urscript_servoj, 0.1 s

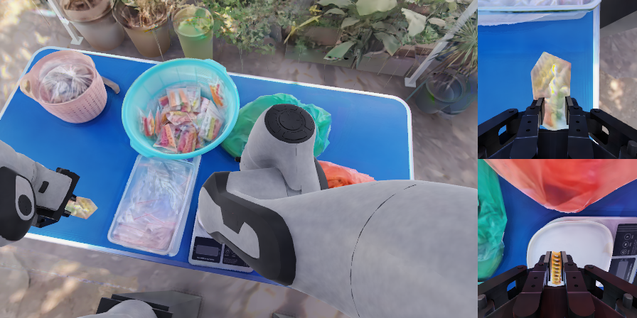R joints 9 1 26 -152 16 156 61, 356 26 108, -1 14 -99, -100 -7 0, 11. L joints 23 -13 21 -171 13 157 80, 242 434 90, 0 0 -100, -100 6 0, 24. Camera 145 9 793, 38 7 -92, 19 -98 0
servoj([0.1556, 0.0119, 0.4565, -2.6550, 0.2861, 2.7237, 1.0596]) # right
rq_move(221) # right
servoj([0.3973, -0.2346, 0.3744, -2.9816, 0.2283, 2.7470, 1.3931]) # left
rq_move(184) # left

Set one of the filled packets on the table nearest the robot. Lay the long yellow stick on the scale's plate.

servoj([0.1626, 0.0730, 0.4554, -2.6174, 0.2348, 2.7393, 1.0630]) # right
rq_move(255) # right
servoj([0.4067, -0.1631, 0.4053, -2.9977, 0.2123, 2.8425, 1.4032]) # left
rq_move(254) # left
